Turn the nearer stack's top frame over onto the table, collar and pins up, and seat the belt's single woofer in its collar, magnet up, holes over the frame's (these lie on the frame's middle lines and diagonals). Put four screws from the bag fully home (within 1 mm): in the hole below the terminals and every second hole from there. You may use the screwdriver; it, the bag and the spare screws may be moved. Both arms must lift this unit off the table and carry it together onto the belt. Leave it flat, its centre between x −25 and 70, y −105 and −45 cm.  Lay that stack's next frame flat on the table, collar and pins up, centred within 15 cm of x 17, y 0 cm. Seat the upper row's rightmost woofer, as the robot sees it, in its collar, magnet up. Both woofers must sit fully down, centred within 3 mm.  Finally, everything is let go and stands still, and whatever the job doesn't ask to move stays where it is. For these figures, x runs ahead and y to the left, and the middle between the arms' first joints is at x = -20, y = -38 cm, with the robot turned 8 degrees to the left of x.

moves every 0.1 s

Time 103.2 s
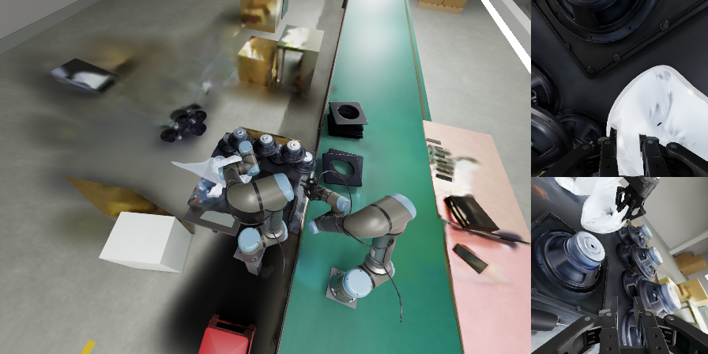C557 R558780422440538570523425561024 L471793467499595531419517443026

R507495499506499500500 L510497511507500502490
R507495499506499499500 L512498512507499502490
R507495499506499499500 L511499512507500502490
R507494499507499500500 L512499512506500502490
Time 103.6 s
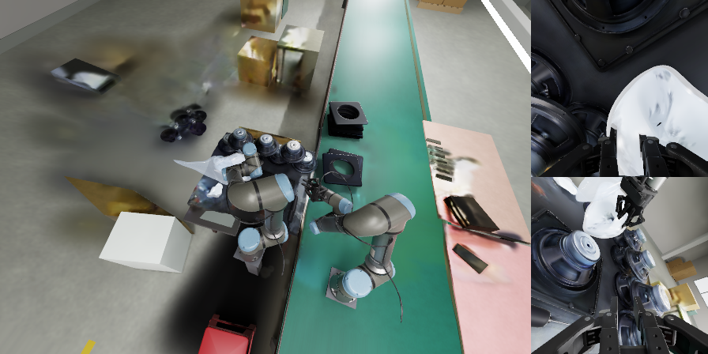C557 R560777422439533572522420556024 L475791471497592539419520445026

R507494499507499500500 L512499512506500502490
R505497500505499500500 L508500508504499501490
R505497500504499499500 L508500509504500501490
R505497500505499500500 L508500510505500501490
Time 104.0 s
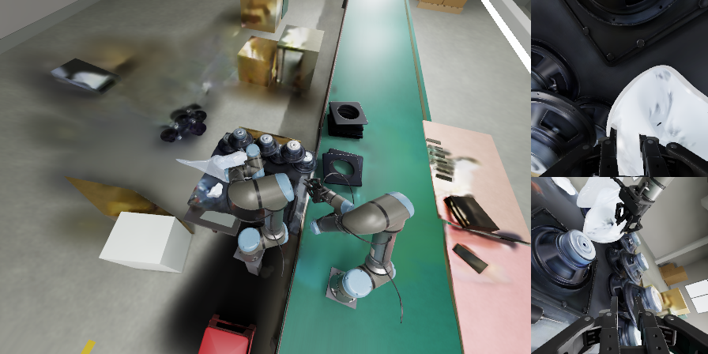C557 R562775422438528573521416550024 L479791474495589545419522446026

R506494500506498500500 L512500512506500502490
R506495499506499500500 L511500512506499502490
R507494500506499500500 L511500512506500502490
R507495499507499500500 L511500513506500501490
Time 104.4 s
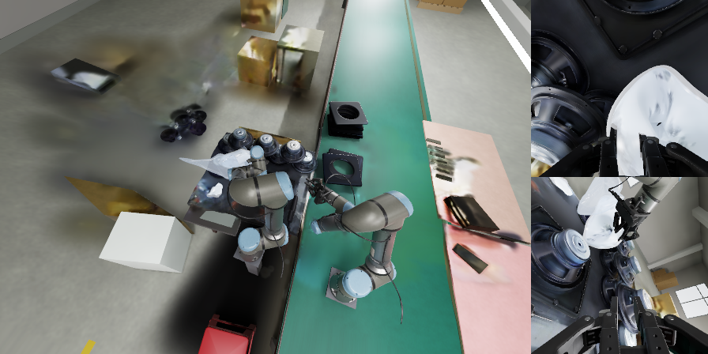C557 R564773421437523574521413544024 L482790478493586551418524447026

R506496500506499500500 L510500510505500501490
R507493499508498499500 L508500507505500501490
R509491500509498499500 L505499505505500502490
R512489499512497499500 L505500504506500502490
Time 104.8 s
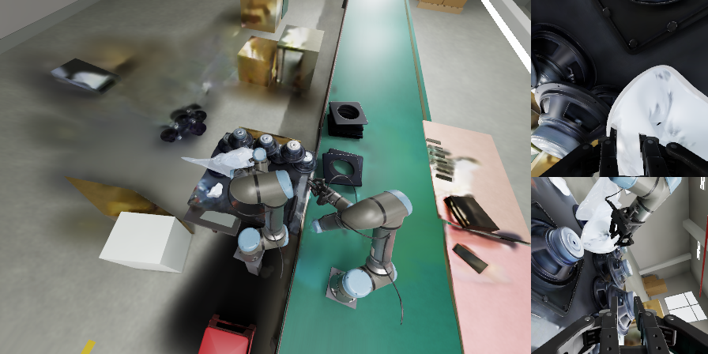C557 R567770421435515575519408535024 L485789482491581558418527450026

R510491500510498500500 L504500503505499501490
R510491499510498500500 L502501500504500501490
R510490499510498500500 L499502497503500501490
R512489499512498500500 L498502496503500501490
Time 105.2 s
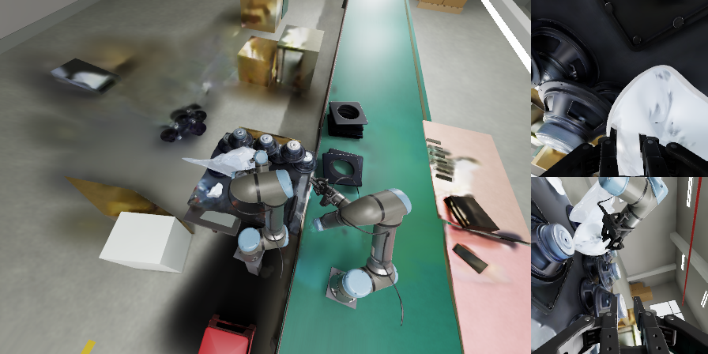C557 R571766421433505574518404523024 L486789482490578562417529451026

R510491500510498500500 L498502497
R506496500505499500500 L497501496503500501490
L497501494505500501490
L496501492506500502490
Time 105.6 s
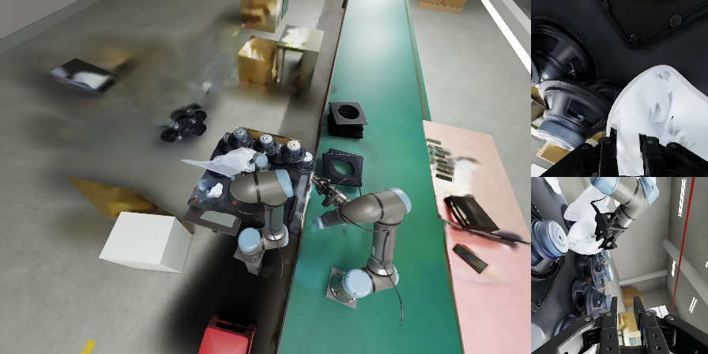C557 R573764420432500573518403517024 L485789480489575565417530452026

L496502492506500502490
L496501492506500502490
L496501492506500502490
L496501493506500501490
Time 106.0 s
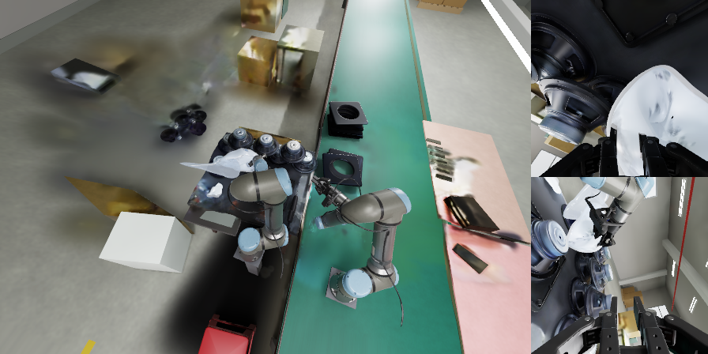C557 R573764421432500574518403517024 L484788477487568572416532455026

L496502493506500501490
L496502493506500501490
L497501492506500502490
L496501492505500502490
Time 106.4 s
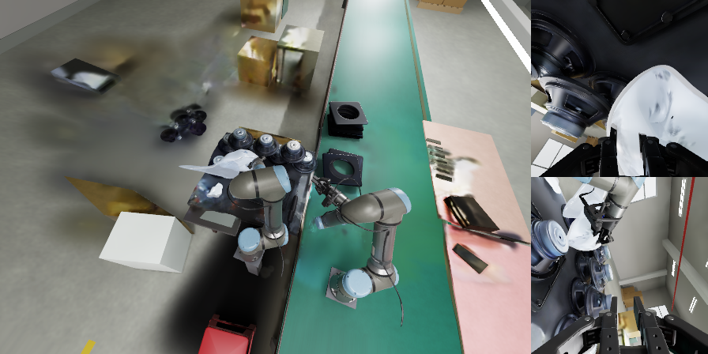C557 R573764421432500574518403517024 L482788474486562577416533458026

L496501492505500502490
L496502493505501501490
L496503492506502501490
L495504492506502501490
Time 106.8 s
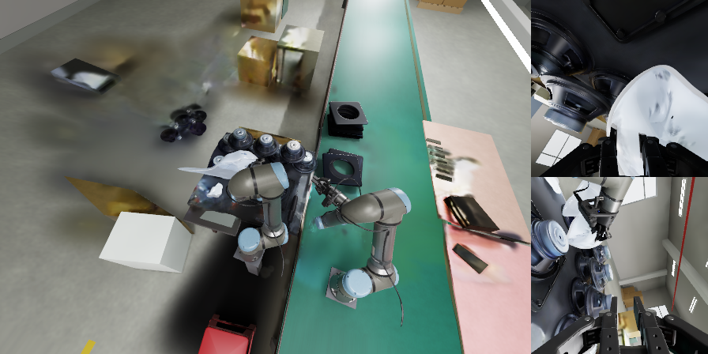C557 R573764421432500574518403517024 L481788472486557581415535461026

L495504491506502501490
L496503492505502501490
L496503492505502501490
L497502495503502501490
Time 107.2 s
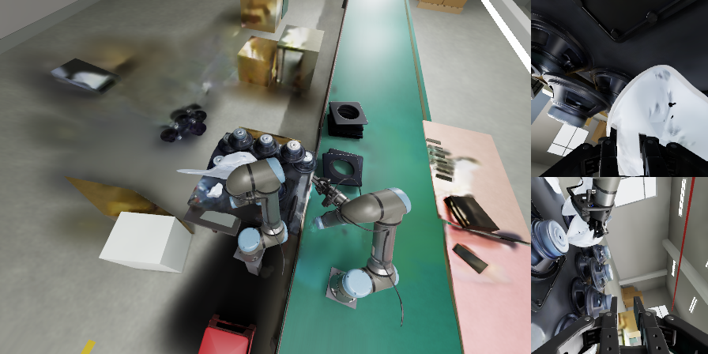C557 R573764421432500574518403517024 L479789469487550586413536466026

L497503495503501501490
L497502495503501501490
L497503495504501501490
L497503495503502501490
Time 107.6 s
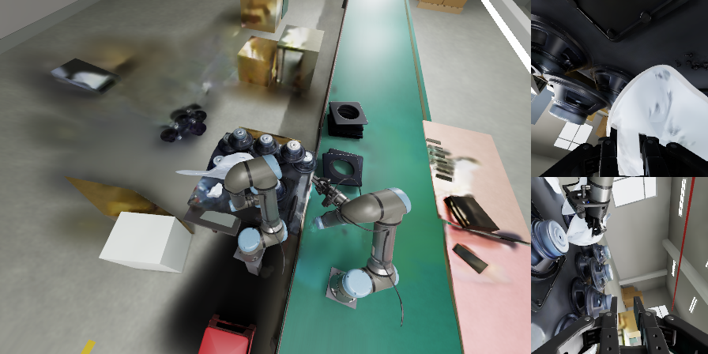C557 R573764421432500574518403517024 L479789467488547588412536469026

L498503496503502500490
L498502495503501500490
L498502496503501500490
L498502496
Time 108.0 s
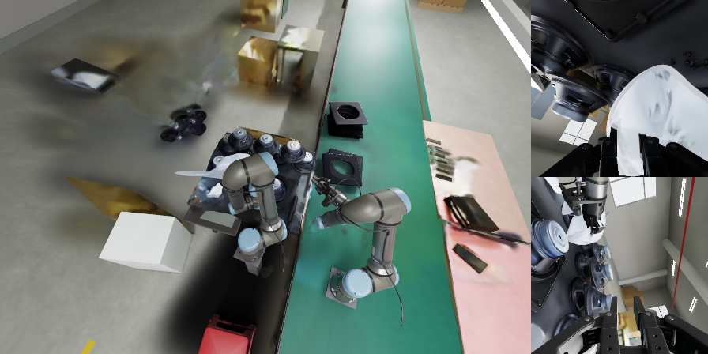C557 R573764421432500574518403517024 L478790466489543590412537472026

L498502497502501501490
L499502497
L499503497502501501490
L499502498
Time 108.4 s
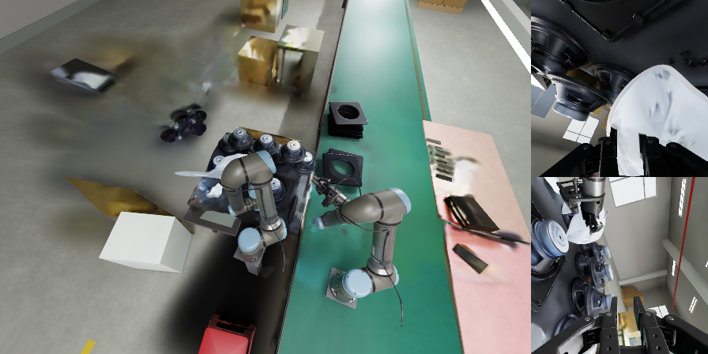C557 R573764421432500574518403517024 L477790464490541591411537474026

L498502498501501500490
L499501499
L499501498501501500490
L499502498
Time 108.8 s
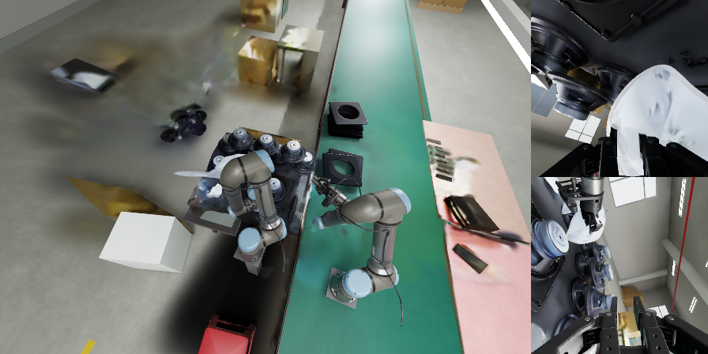C557 R573764421432500574518403517024 L477790464491540591411537475026

L498502497502501500490
L498502498
L499502498502500500490
L499502498
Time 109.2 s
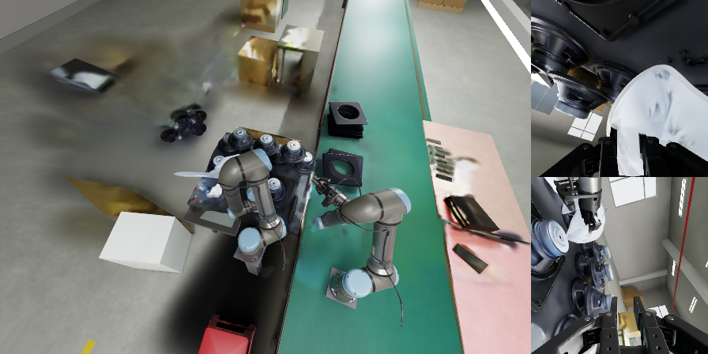C557 R573764421432500574518403517024 L476790463491537592410537476026

L499502497502501500490
L499502498
L500502499
hold
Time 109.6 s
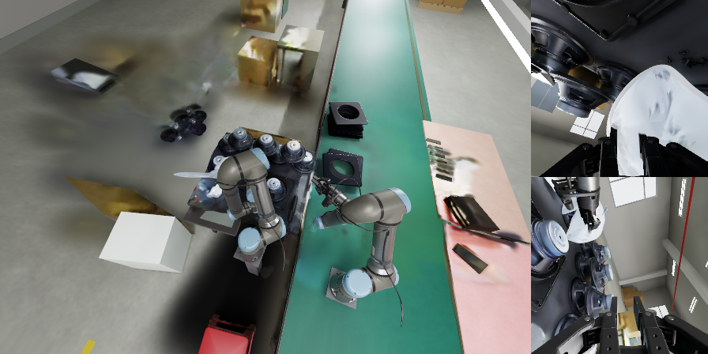C557 R573764421432500574518403517024 L476791462492536593410538478026

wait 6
L499497504493498499490
L499494509486496497490
L499490509487497498490
L499491510487497497490
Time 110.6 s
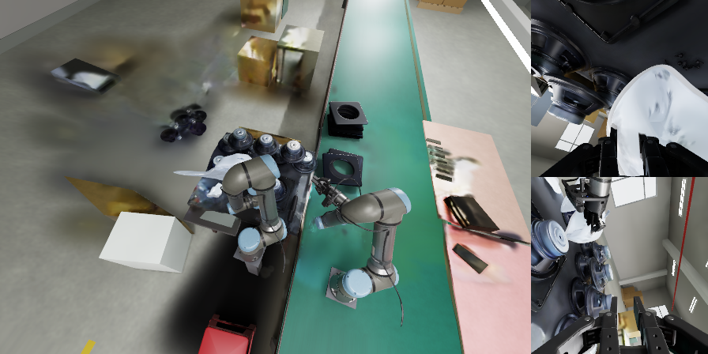C557 R573764421432500574518403517024 L476790465490549587412536469026

L499492510486497497490
L499490509488497497490
L498493506487497497490
L496495506485496497490
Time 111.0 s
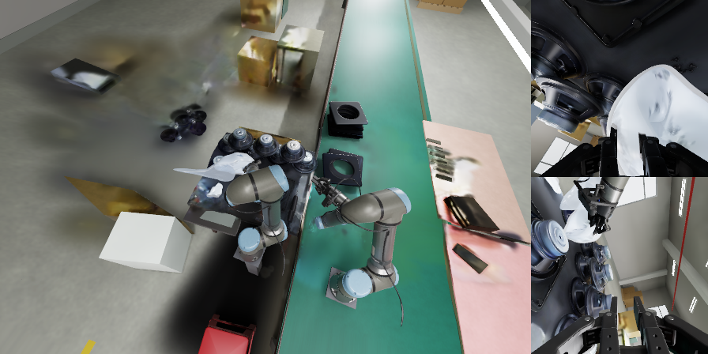C557 R573764421432500574518403517024 L476788467489564576415534460026

L494493505480496496490
L492496501480497495490
L489499496480498494490
L486501493480498494490
